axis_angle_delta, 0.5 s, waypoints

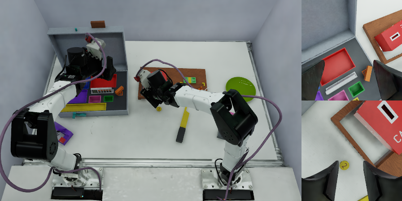R 351 -9 88, 53 35 -77, 73 -65 20, 43. L 434 212 208, 80 -42 -44, -44 -90 6, 88. Camera -166 6 976, 49 0 -87, 1 -100 0

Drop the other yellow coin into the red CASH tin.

right position: -2.7 -1.1 -2.6; rotation: -0.51 0.69 0.52 25.2; gripper: 4.4
